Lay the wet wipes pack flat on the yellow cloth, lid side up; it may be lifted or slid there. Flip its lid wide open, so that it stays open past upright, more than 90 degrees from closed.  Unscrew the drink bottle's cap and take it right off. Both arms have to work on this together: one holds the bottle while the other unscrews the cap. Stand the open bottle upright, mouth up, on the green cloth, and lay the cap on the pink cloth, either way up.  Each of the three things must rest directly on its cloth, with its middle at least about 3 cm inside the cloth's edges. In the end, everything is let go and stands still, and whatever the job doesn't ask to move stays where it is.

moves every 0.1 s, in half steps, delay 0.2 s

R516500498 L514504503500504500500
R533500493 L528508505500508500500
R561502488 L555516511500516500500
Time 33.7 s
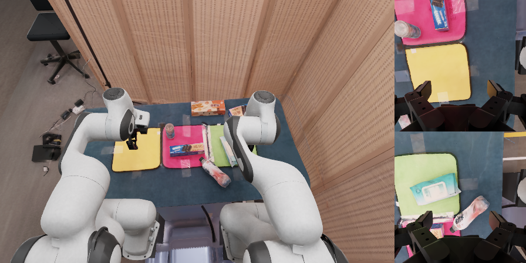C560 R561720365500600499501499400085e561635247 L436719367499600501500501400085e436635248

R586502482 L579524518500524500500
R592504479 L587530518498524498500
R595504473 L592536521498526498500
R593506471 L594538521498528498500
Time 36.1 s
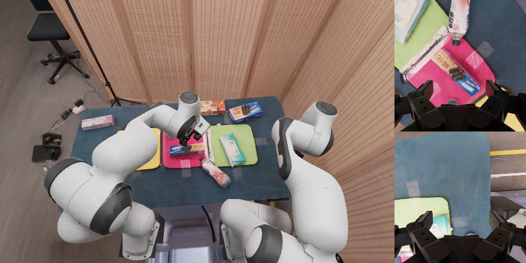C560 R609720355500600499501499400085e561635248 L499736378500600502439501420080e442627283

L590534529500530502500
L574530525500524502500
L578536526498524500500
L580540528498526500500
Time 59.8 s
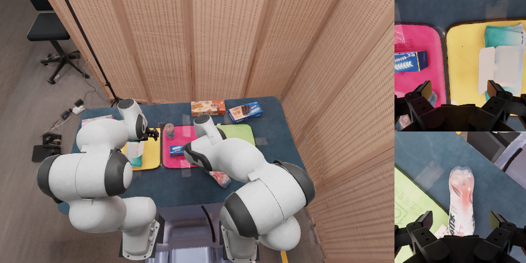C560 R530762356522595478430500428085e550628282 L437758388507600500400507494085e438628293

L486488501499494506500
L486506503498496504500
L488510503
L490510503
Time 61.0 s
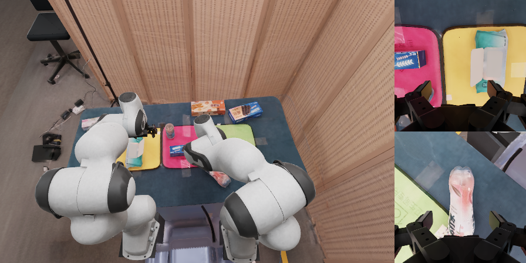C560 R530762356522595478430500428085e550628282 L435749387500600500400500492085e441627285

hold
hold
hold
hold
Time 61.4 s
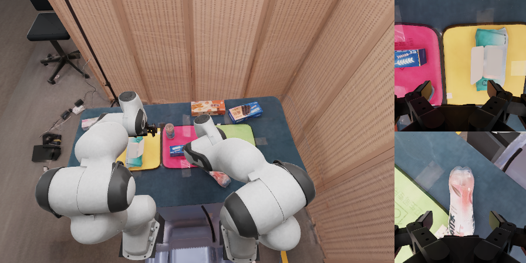C560 R530762356522595478430500428085e550628282 L435749388500600500400500492085e441627285

R504518498
R507534493
R511562489
R513588487
R509582491
R507586491
R505580494
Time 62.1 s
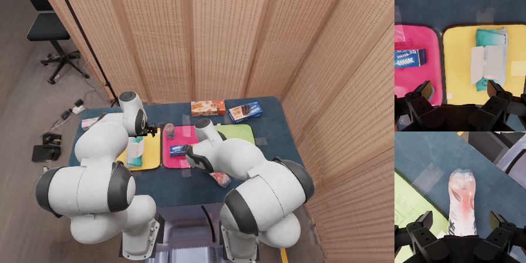C560 R532768353524595479431501428085e550628285 L435749388500600500400500492085e441627285

R504576498
R502570498499502506500
R500562500499502506500
R498552502499502506500
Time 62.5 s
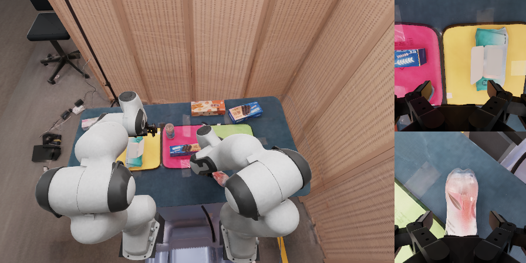C560 R535778351525594478431502428085e551629294 L435749388500600500400500492085e441627285

R498546504501502506500
R495538506501502506500
R495534506501502506500
R496532504501502506500
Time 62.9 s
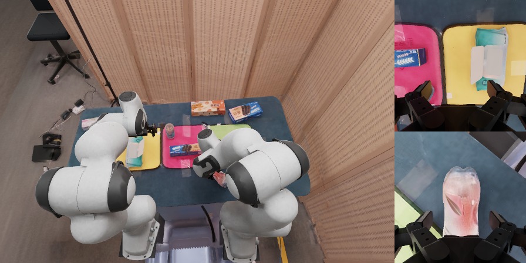C560 R536783350525594478431501428085e552630301 L435749388500600500400500492085e441627285

R496532504501502506500
R496532504501502506500
R496528504501502506500
R493522505501502508500
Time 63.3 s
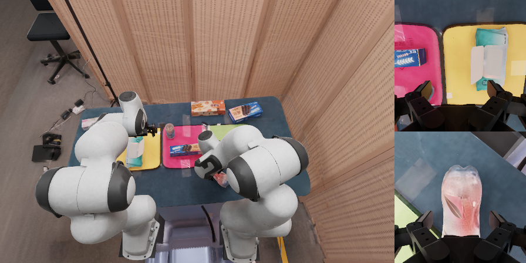C560 R536786349525594478431501428085e553631304 L435749388500600500400500492085e441627285

R493518507501502508500
R493514507501502506500
R493512507501502506460
R493512507501500506460
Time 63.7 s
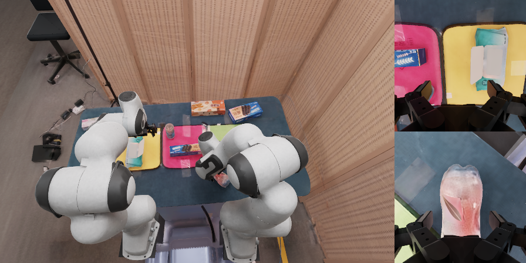C560 R536788349525594478431501428085e553631306 L435749388500600500400500492085e441627285

R493512505501500506460
R496510504500500504460
R496506502500500502460
R496506500500500502460
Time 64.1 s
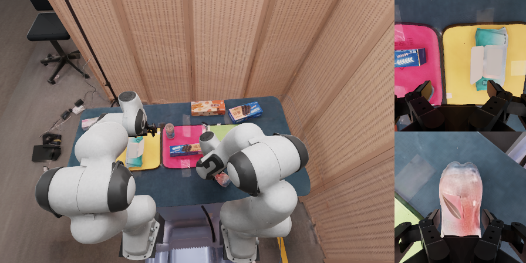C560 R536788350523595478430501428062e554631307 L435749388500600500400500492085e441627285

R496508500500500502460
R496508500500500502460
R496508500
R496508500
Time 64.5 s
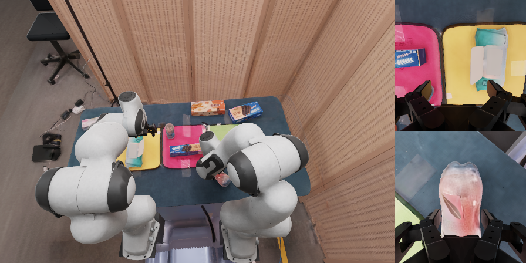C560 R536788350523595478430501428062e554631306 L435749388500600500400500492085e441627285

R496508500
R496508500
R496508500
R496508500
R496508500
R496508500
R496508500
R496508500
R496508500
R496508500
R496508500
R496508500
R496492500501500506490
R494478499503498508490
R496448504506496517490
R497420506510492523490
R503424506510492517490
R513426515518488522490
R514436519521484528490
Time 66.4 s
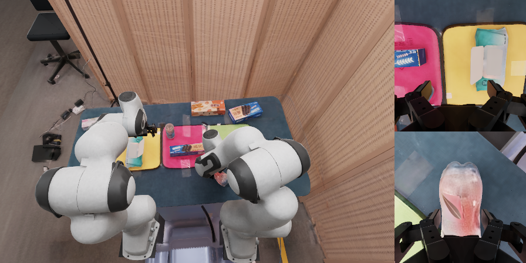C560 R535786351516596478430496429062e553630302 L435749388500600500400500492085e441627285

R513446527524482539490
R514452538528480543490
R514456542528480547490 L512494499
R510460543529478549490 L524490500
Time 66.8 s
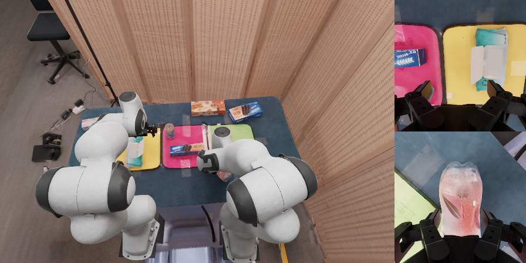C560 R537777356502599488435492425062e553628288 L435749388500600500400500492085e441627285

R504462545527478549490 L550478499500500500494
R500462544528478547490 L574466501500498500494
R493468533523482536490 L570464501
R487468533521484532490 L580458500498494500493
